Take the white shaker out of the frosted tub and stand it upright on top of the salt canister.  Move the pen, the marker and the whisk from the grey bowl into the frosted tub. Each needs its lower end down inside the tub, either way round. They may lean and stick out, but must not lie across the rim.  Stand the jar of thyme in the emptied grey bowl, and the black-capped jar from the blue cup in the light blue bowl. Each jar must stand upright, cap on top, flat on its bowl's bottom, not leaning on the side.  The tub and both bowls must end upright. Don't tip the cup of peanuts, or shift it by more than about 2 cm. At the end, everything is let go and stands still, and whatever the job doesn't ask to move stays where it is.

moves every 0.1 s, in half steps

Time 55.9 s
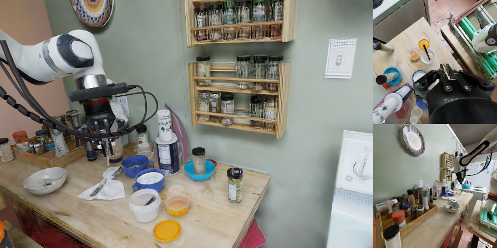C520 R445581412515593467406502465013e387467338

R541486489491498505490
R534488492491498505490
R532488491491496505490
R528488493491496505490
R528488493491496505490
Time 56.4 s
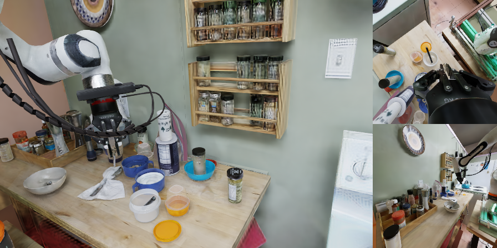C520 R450581411515592465406502466013e388467340

R528486491493496503490
R523486494493496503490
R517486495493496505490
R513488496495496505490
R511488496495496505490
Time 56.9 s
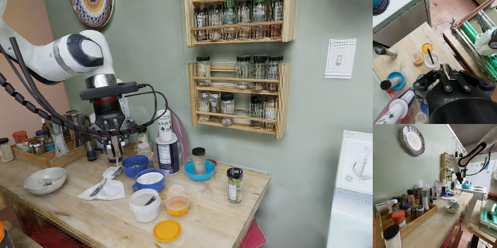C520 R452581411515592464406502467013e388467341

R511488496495496505490
R509488497495496505490
R508490499495496505490
R504494501
hold
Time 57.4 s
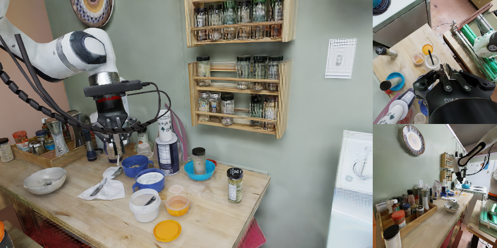C520 R454579410514592462406500465013e389467342

R495500503
R495502503
R496500501
hold
hold
